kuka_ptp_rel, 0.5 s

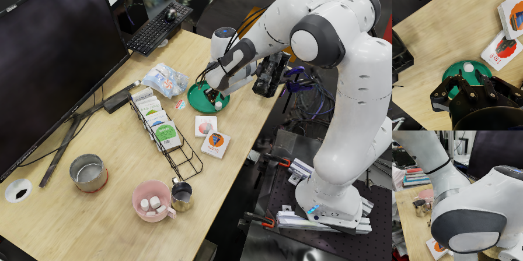R joints -30 19 0 -132 2 152 0, 454 -271 45, 1 -1 -100, 55 84 0, 45. Camera 234 560 1030, 21 -54 -82, -93 -36 1

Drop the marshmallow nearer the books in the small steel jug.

PTP_REL {A1 0.06, A2 2.01, A3 0.01, A4 0.09, A5 0.08, A6 2.15, A7 0.19}
GRIP(23.3)
